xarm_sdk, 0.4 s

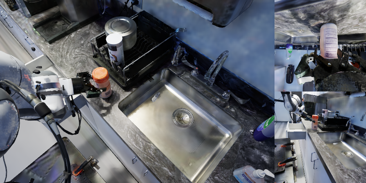R 484 269 105, 86 -26 -43, 27 96 -2, 82. Camera 227 -191 798, 40 36 -84, 68 -74 1
arm.set_servo_cartesian([484.1, 269.2, 104.6, -177.3, 64.3, 166.5])
arm.set_gripper_position(838)

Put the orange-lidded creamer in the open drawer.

arm.set_servo_cartesian([487.2, 271.8, 96.8, -179.7, 64.0, 163.7])
arm.set_gripper_position(435)
